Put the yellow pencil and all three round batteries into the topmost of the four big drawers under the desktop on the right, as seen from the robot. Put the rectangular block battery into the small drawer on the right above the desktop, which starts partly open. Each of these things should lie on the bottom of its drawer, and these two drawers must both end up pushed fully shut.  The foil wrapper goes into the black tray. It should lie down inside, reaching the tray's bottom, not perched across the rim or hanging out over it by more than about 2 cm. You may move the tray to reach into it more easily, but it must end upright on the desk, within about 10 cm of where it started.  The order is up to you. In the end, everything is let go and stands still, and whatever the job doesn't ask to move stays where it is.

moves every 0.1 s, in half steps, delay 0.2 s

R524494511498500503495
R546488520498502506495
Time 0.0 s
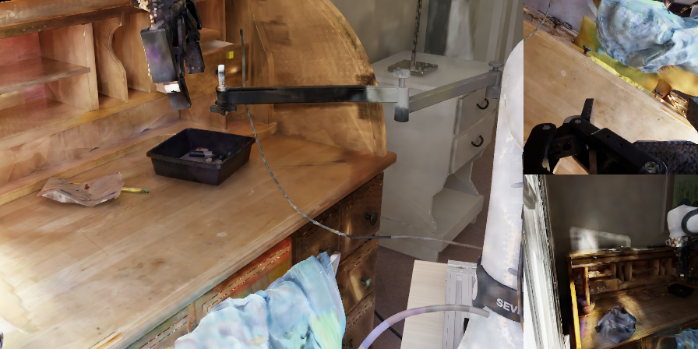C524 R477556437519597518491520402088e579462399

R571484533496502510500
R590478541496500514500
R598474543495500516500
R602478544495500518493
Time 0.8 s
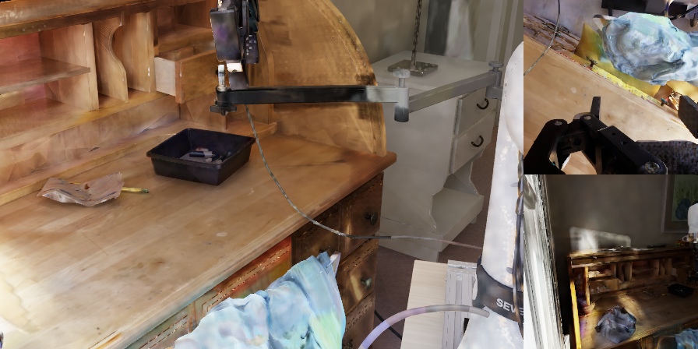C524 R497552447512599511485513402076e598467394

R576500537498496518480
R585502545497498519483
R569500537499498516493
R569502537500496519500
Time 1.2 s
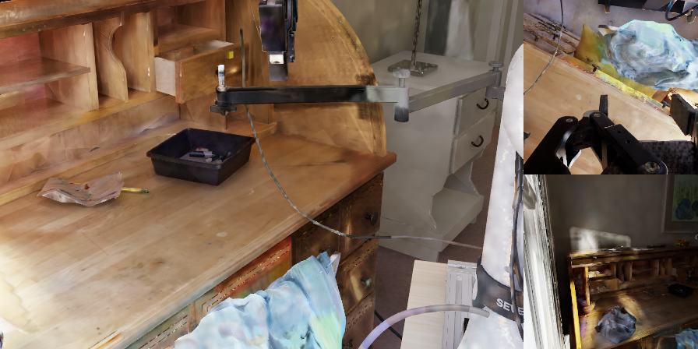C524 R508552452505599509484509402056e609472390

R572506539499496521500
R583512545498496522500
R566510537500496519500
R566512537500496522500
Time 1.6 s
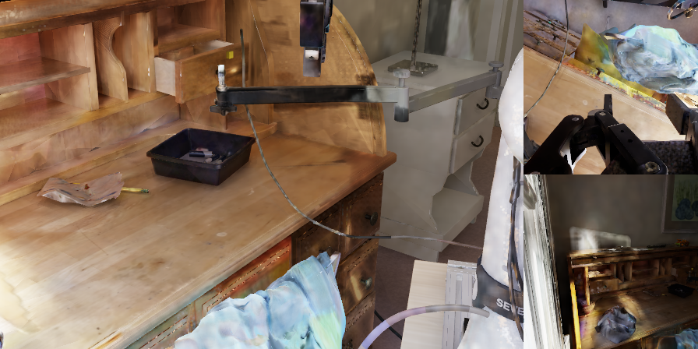C524 R518553458498600506482505402056e618478386

R566516537499496523500
R575522546498496525500
R560518536499496521500
R560522536499496521500
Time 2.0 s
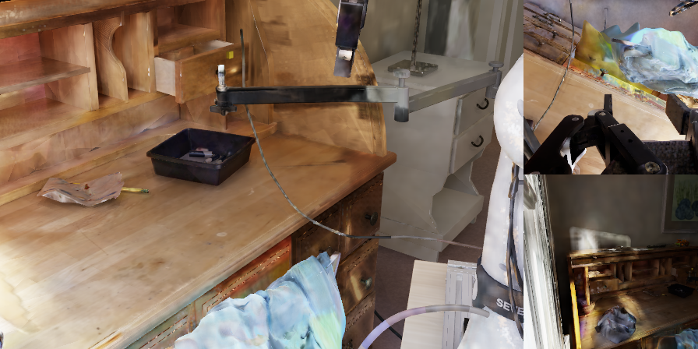C524 R528555464489599503482501402056e624484381

R561526539499496523500
R570532547498496525500
R557526537499496521500
R557530537500496522500
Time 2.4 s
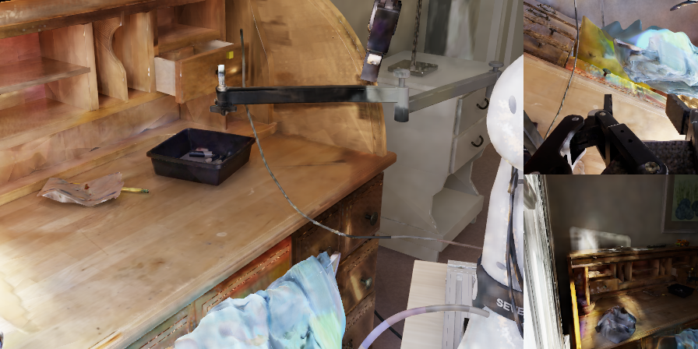C524 R537559469479598500482496402056e627489378

R556534538500496522500
R564542545501498524500
R551534535502498520500e521530490
R550538537503498518500e520528494
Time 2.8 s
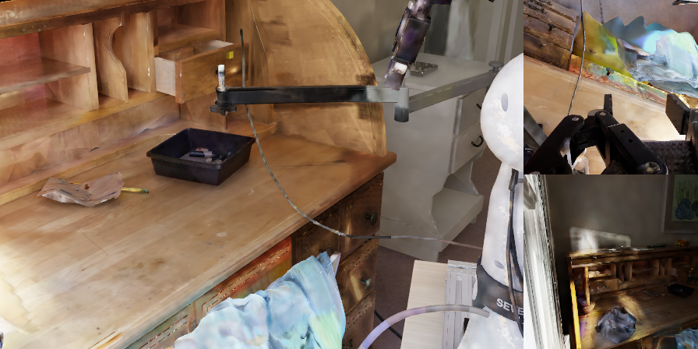C524 R547565475468595496483491402056e630493376

R551542539504500519500
R558548546503500521500
R547536537503500518500
R549542538504500517500
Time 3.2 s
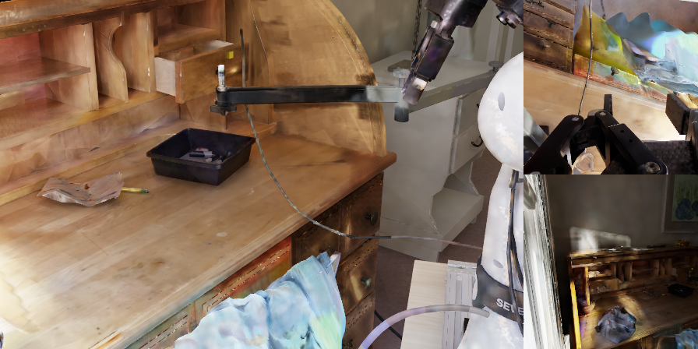C524 R554572480460591496483488402056e632496376

R551550542505502515500
R557562548505502518500
R546552539504502512500
R544558540504502512500
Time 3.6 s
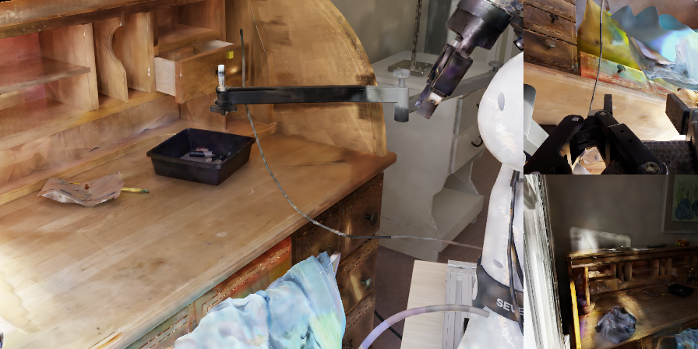C524 R559578484452588497482487402056e634498377

R540564542505504510500
R543576544507504512500
R536562537505502508500
R534564536505502508500
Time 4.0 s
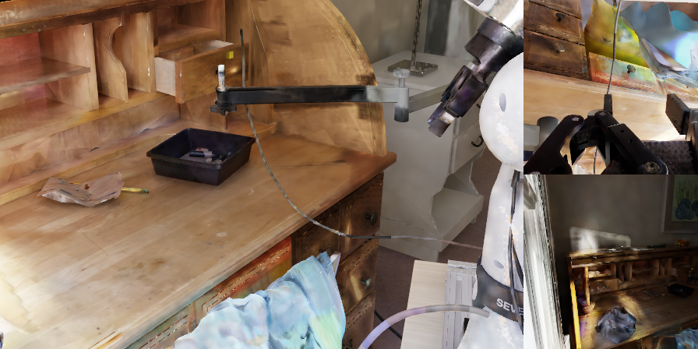C524 R565587488446584500479487403056e636500379

R534570536507504507500
R536582540509506508500
R530568531507504507500
R528570530508506505500
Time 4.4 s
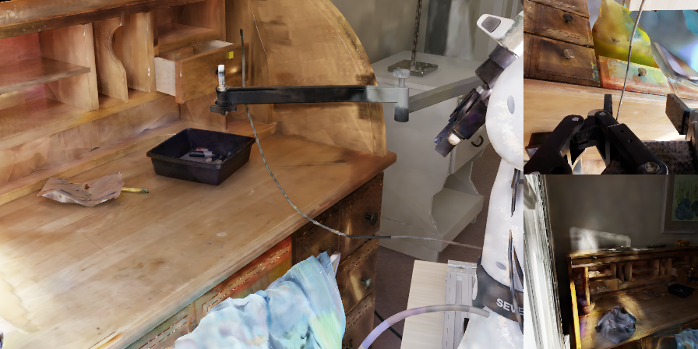C524 R569597492442581503476487404056e639502383

R528574534508506505500
R529586537510508506500
R521570530508506505500
R518570535510506506500
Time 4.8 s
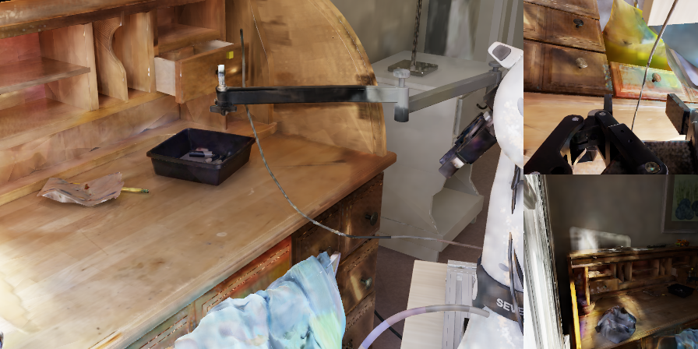C524 R573607496439579508472488405056e642506387

R516572541510508506500
R517582548512510508500
R509564541512506508500
R504564550512506508500
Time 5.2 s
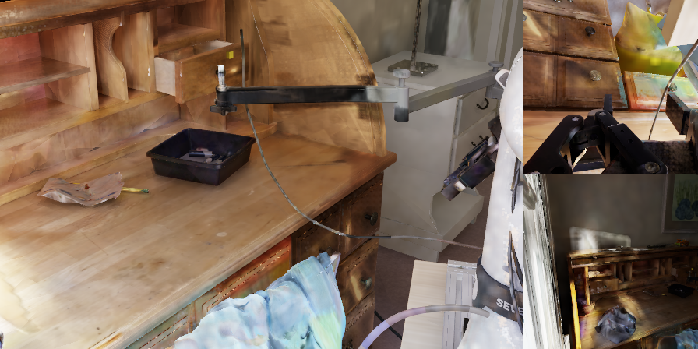C524 R576618499438578513467490406056e645510393

R503566559513508509500
R504576569513512509500
R501562555512508508500
R494560562513508506500
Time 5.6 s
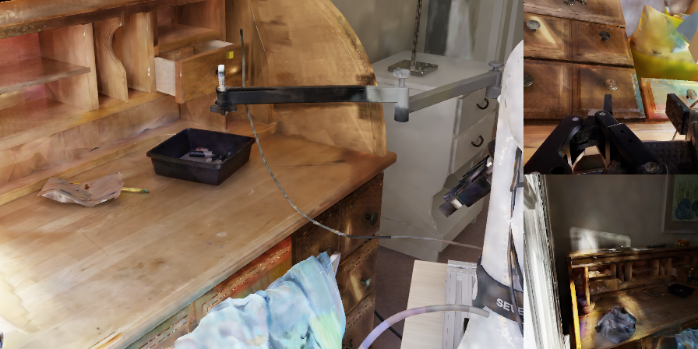C524 R578629506437575520461492408056e648517400

R490558572514510504500
R490564583513512501500
R490550567511510502500
R484546573509512501500
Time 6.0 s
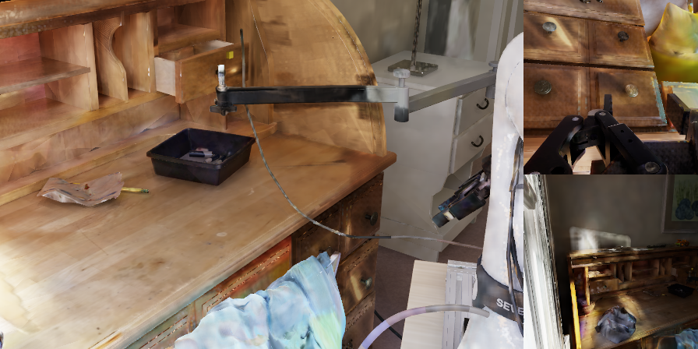C524 R577636513437573526458496410056e650523407

R481540583508514498500
R479542593509516496500
R482536574507510497500
R477534578508510495500
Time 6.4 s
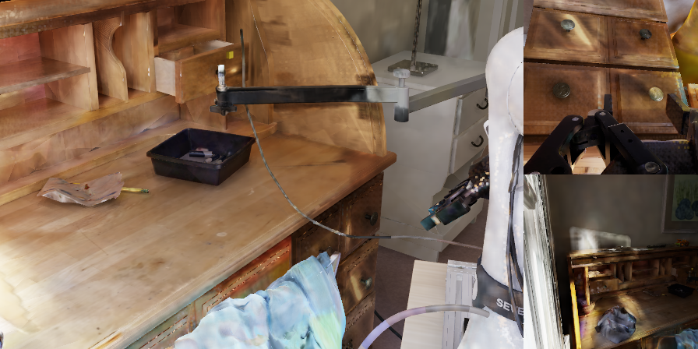C524 R574641523439573532452499412056e649528418

R478530583508512495500
R476532594509514494500
R481528575506512494500
R477530578506512494500
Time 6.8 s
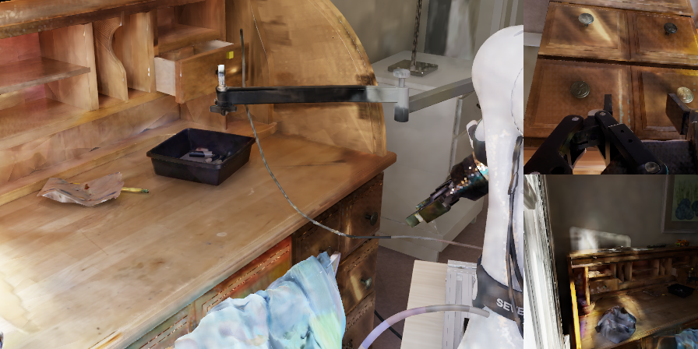C524 R570645535443573538448503415056e645530432

R479532581507512493500
R479534589508512491500
R475540591505512492500
R473540587505512492500
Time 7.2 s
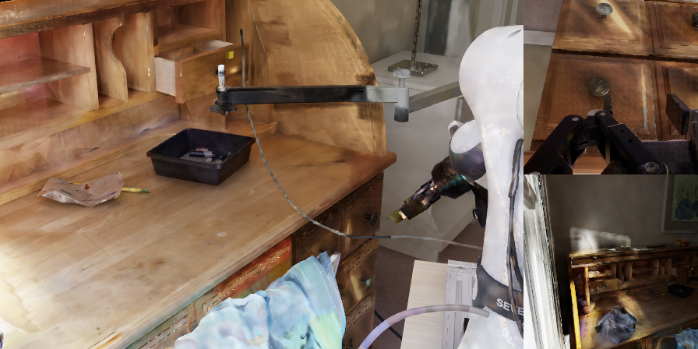C524 R566649544446573542444507417056e639532444

R483532567504510493500
R486534555503508495500
R492536542501506498500
R494536536
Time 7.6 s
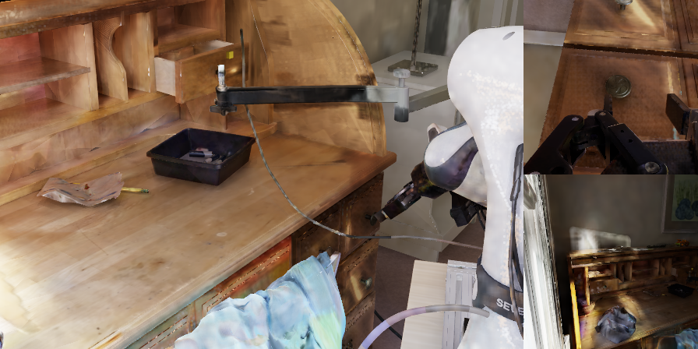C524 R561653553450574545442510419056e631533455

R495534530
R493534526
R493532526
R493528526
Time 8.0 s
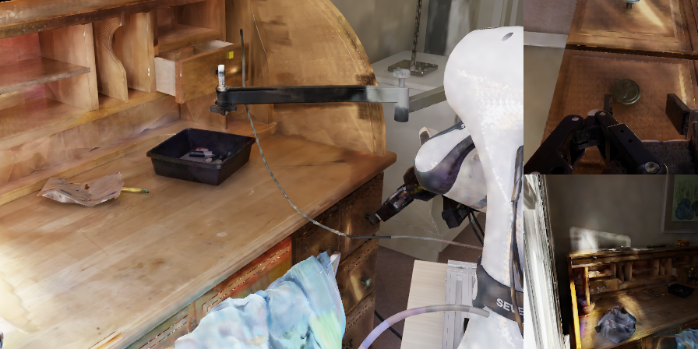C524 R559657556451575545441510420056e628536459

R493526526
R492524523
R492524523
R494522520
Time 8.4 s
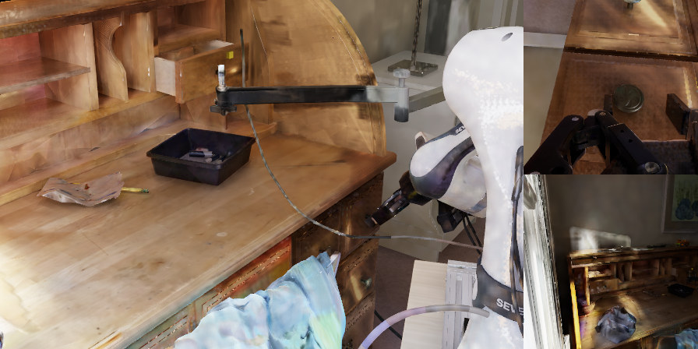C524 R557660558451574545441510420056e627539460

R498518518
R502514515
R505510515
R504510512
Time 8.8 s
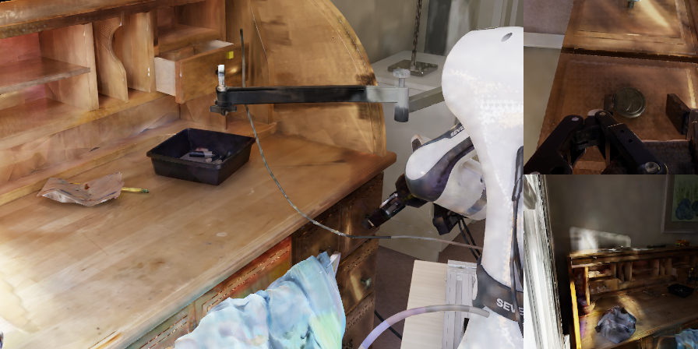C524 R556661558451575545441509420056e626540461

R502508511
R500506507
R500502504
R499500502
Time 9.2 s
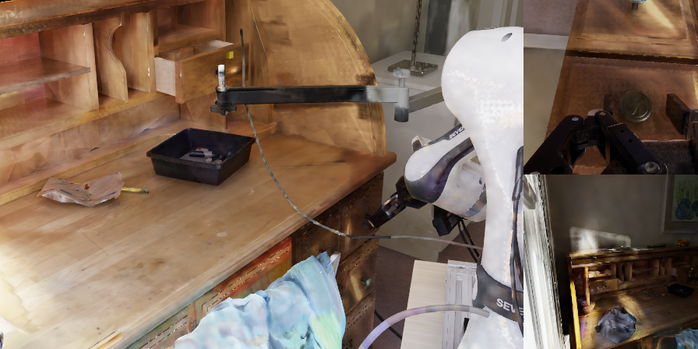C524 R557662560451574546440510421056e625541462

hold
hold
hold
R501500498501498498460
R501500498501498498460
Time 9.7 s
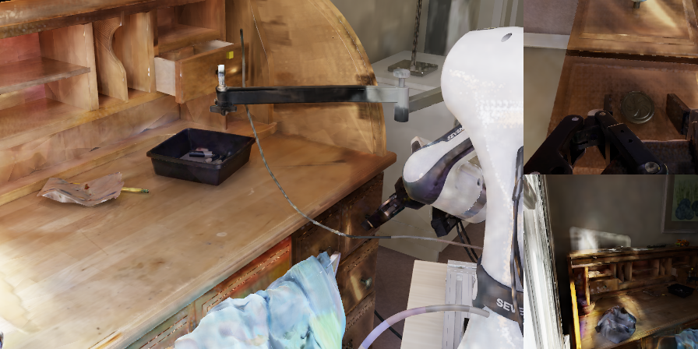C524 R557662560451574546440510421056e625542462

R501500498501498498460
R501498498500500500460
R498500496500500500467
R496500495500500500468
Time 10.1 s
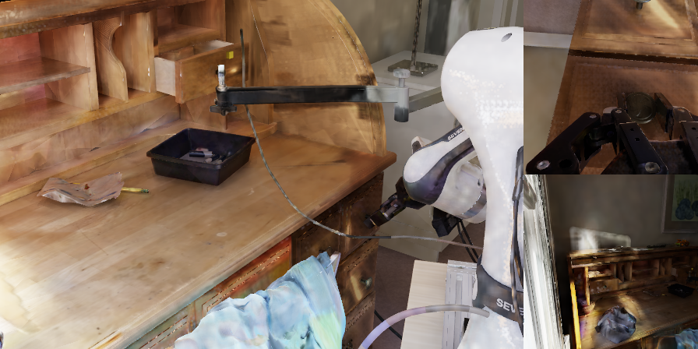C524 R557662561452574547440511421032e625542462

R496500495500500500468
R496500495
R496500495
R496500495
R496500495
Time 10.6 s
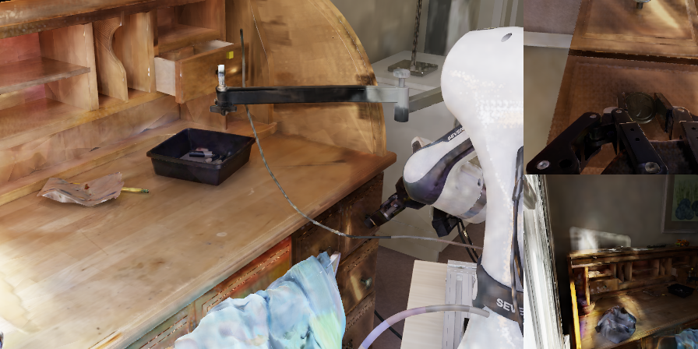C524 R557662561452574547440511421032e625542462

R513500483497500498490
R532500468493500496490
R556500450491500492490
R578500433489500488490
